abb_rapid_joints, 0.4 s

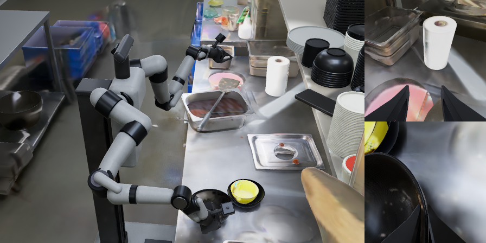R joints 26 65 37 -119 60 59 -38, 440 -358 58, 46 51 -72, 31 -86 -41, 7. L joints -4 15 64 -119 -9 59 -44, 448 635 259, 82 46 -34, 48 -88 0, 37. Torso joints 649. Base. Camera 430 -1487 1276, -9 82 -56, 99 11 0
T_ROB_R: MoveAbsJ [26.4,65.4,36.9,-118.9,60.3,59.2,-38.4], vmax, fine, tool0;
T_ROB_R: g_MoveTo 7.0;
T_ROB_L: MoveAbsJ [-4.3,14.8,63.7,-119.3,-9.3,58.8,-43.8], vmax, fine, tool0;
T_ROB_L: g_MoveTo 36.8;
Set_torso [649.2];
Set_base [0.0,0.0,0.0];

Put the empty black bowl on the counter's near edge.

T_ROB_R: MoveAbsJ [26.0,65.4,41.5,-120.6,62.1,63.4,-38.2], vmax, fine, tool0;
T_ROB_R: g_MoveTo 0.0;
T_ROB_L: g_MoveTo 37.7;
